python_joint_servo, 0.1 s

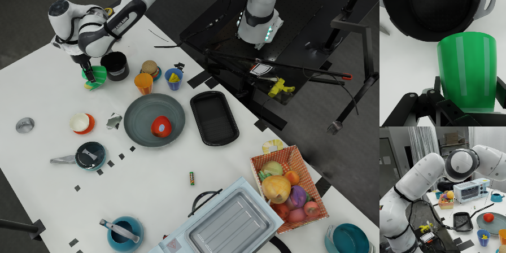R joints -14 56 -23 -71 23 124 -13, 648 -379 97, 0 -1 -100, 45 89 -1, 66. Camera 968 416 1081, -35 -29 -89, -63 77 0
arm.servo_j([-0.250, 0.972, -0.406, -1.247, 0.396, 2.163, -0.232])
arm.gripper.move(0.066)

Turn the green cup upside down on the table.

arm.servo_j([-0.287, 1.034, -0.386, -1.142, 0.396, 2.120, -0.271])
